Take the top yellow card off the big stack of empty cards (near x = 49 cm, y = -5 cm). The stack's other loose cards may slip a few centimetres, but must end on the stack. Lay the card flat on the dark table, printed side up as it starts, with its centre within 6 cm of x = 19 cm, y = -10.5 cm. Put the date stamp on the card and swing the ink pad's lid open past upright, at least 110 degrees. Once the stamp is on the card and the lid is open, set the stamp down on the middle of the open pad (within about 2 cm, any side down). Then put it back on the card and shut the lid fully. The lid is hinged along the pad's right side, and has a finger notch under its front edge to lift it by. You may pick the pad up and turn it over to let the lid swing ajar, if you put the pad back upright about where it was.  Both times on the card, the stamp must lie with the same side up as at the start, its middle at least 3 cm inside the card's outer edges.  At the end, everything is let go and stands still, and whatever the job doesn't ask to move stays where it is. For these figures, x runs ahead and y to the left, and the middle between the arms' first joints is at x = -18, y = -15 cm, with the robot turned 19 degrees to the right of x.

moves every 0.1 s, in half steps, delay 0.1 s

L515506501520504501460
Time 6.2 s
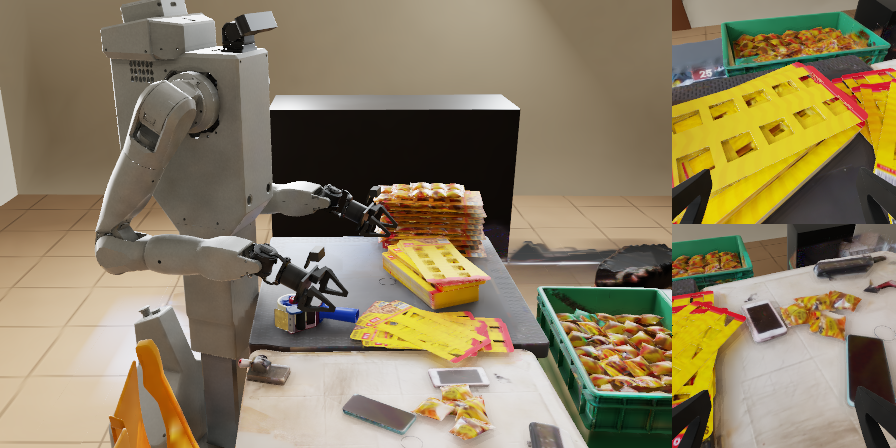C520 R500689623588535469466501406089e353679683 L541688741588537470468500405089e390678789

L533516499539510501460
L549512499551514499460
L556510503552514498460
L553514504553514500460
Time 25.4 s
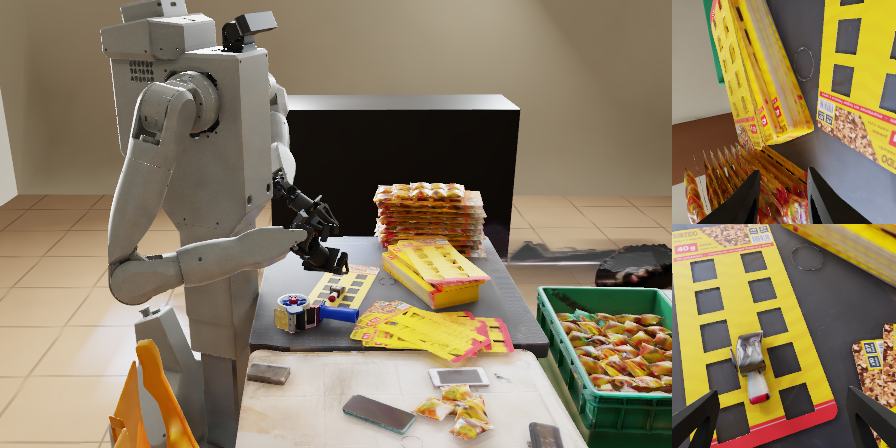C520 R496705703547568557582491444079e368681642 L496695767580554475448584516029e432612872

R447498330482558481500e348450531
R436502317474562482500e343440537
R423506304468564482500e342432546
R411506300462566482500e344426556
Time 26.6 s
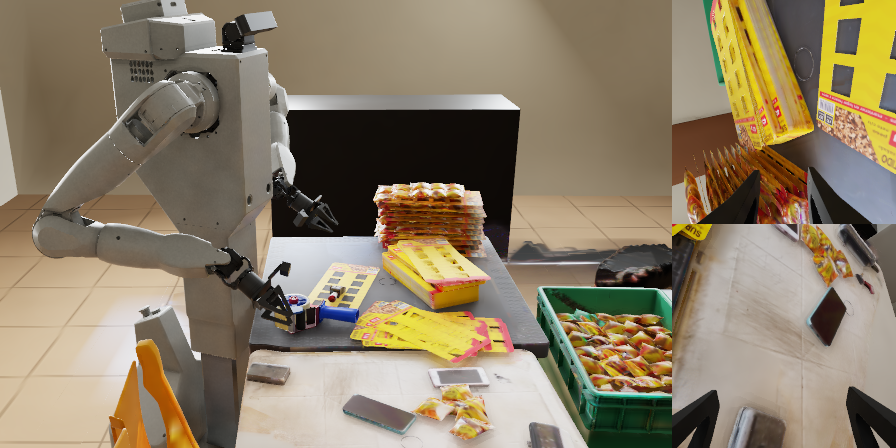C520 R466706627574549454502430428079e321660666 L496695767580554475448584516029e432612872

R473590484478530497500
R501562496489516498500
R506542494497506497500
R505520490
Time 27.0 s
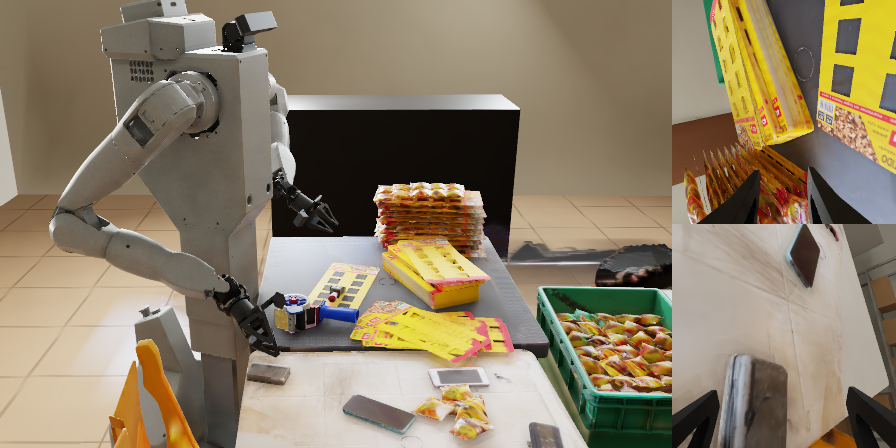C520 R459721622565540435488421439079e325662681 L496695767580554475448584516029e432612872

R500510483
R498508484
R499506485
R500502489e498502484
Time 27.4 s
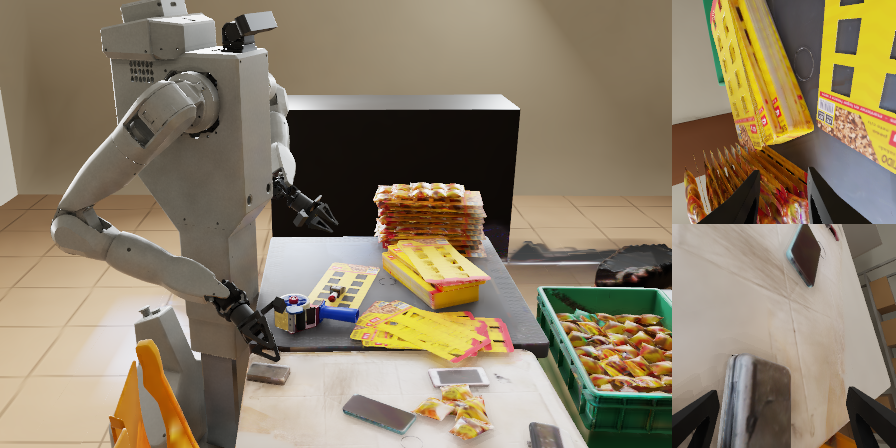C520 R459723620565539435488421440079e326663681 L496695767580554475448584516029e432612872

R502500493e499500485
R502498495
hold
hold
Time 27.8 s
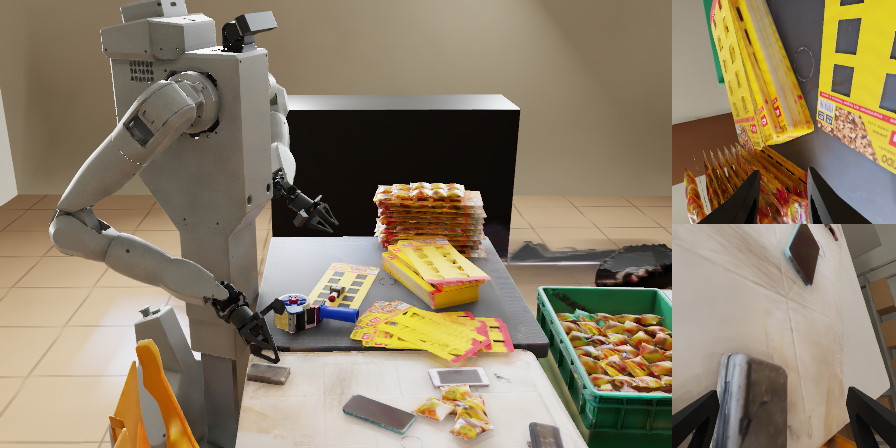C520 R459723619565539435488421440079e325663679 L496695767580554475448584516029e432612872

hold
R497508503
R489514506
R490514502
R492506496
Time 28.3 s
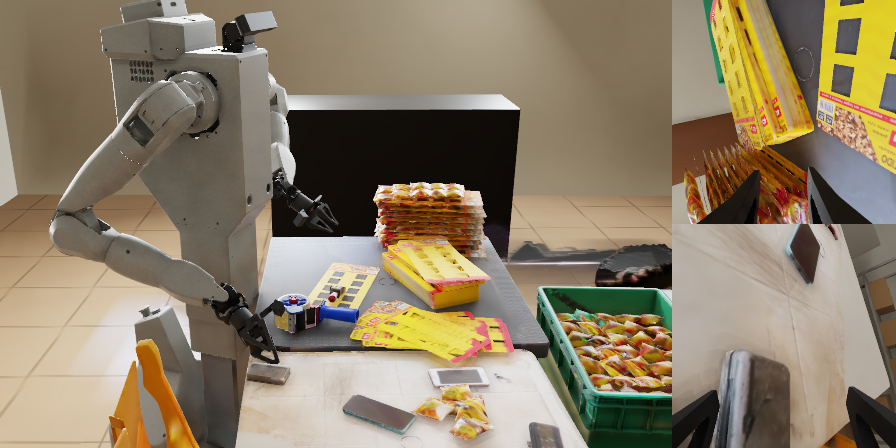C520 R459724619565539435487421441079e326663679 L496695767580554475448584516029e432612872

R494502489
R494502483
R493490479
R493480479
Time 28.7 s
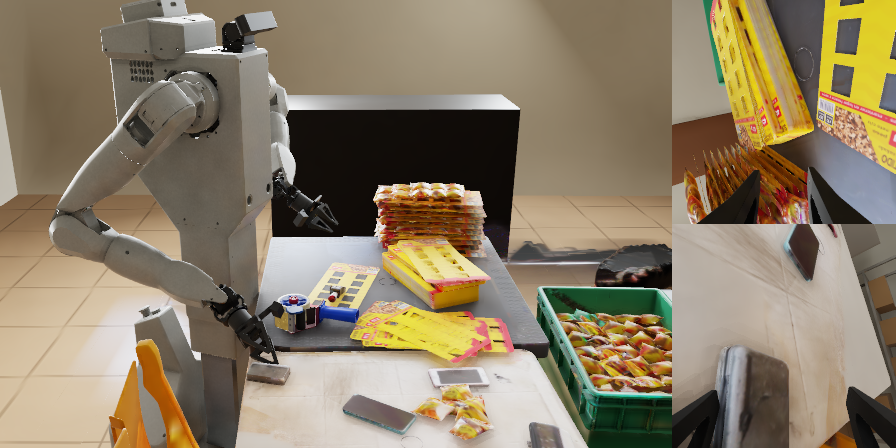C520 R458725617565539435487421440079e325663678 L496695767580554475448584516029e432612872

R491462480
R493444479
R491444474e477482472
R491454469e480484469
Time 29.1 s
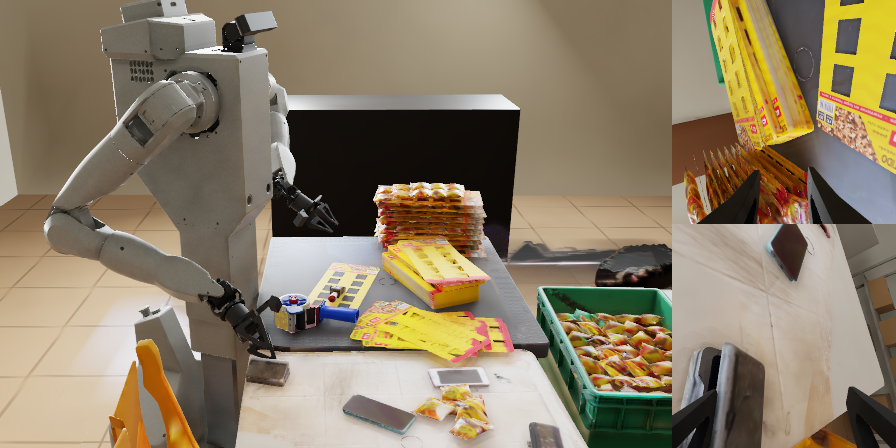C520 R457717613565539435487421440079e323661676 L496695767580554475448584516029e432612872

R488466462
R488470455
R487482452
R486490450
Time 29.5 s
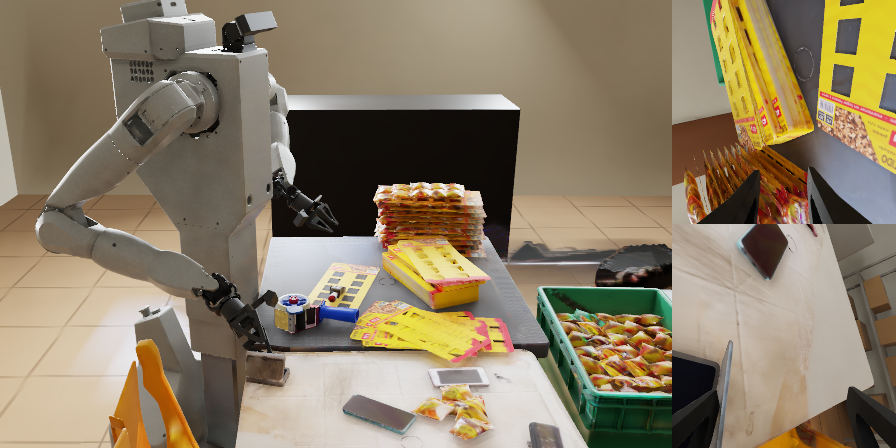C520 R456711605565539435487421440079e320659670 L496695767580554475448584516029e432612872

R487502453
R489510457
R490518467
R492518473
